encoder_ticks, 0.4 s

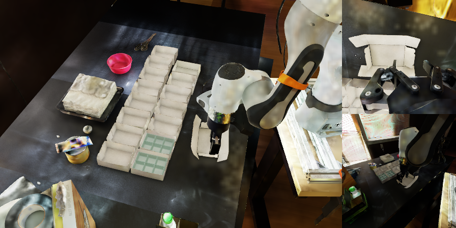R joints 51 13 -29 -149 18 161 14, 422 141 75, 3 1 -100, 14 99 1, 73. Camera 580 717 916, -1 -65 -76, -100 1 0
2631,2198,1714,351,2252,3885,2209,73

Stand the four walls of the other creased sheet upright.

2549,2332,1830,421,2384,3918,2129,72
